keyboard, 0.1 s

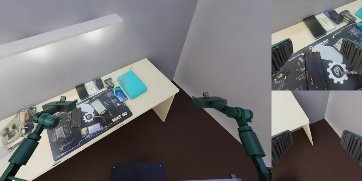R 437 763 506, -4 67 74, 100 -1 6, 80. L -468 760 480, -1 68 73, 100 -1 2, 80. Base. Camera 922, -1 80 60, 100 1 0

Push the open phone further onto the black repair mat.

B 5 -1 -0.3
